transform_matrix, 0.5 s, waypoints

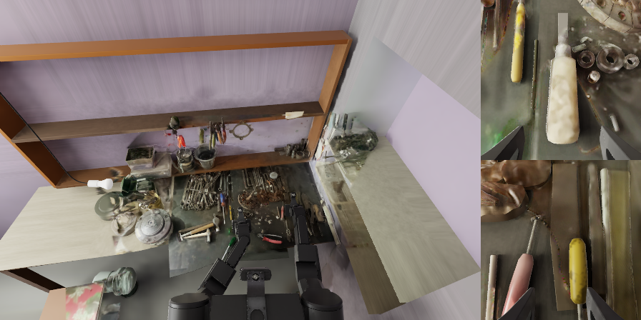R 626 -275 46, 62 2 -78, 1 -100 -1, 37. L 524 34 58, 63 5 -77, 9 -100 1, 56. Camera -122 54 1273, 69 -2 -72, -2 -100 1
right matrix: 0.783 0.014 0.622 0.626 0.003 -1.000 0.019 -0.275 0.622 -0.013 -0.783 0.046; gripper: 0.037
left matrix: 0.769 0.094 0.632 0.524 0.078 -0.996 0.053 0.034 0.634 0.008 -0.773 0.058; gripper: 0.056

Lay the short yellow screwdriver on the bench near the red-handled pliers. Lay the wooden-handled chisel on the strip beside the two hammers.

right matrix: 0.785 0.015 0.620 0.627 0.011 -1.000 0.011 -0.281 0.620 -0.001 -0.785 0.048
left matrix: 0.768 0.093 0.634 0.525 0.071 -0.996 0.060 0.035 0.637 -0.001 -0.771 0.059; gripper: 0.057
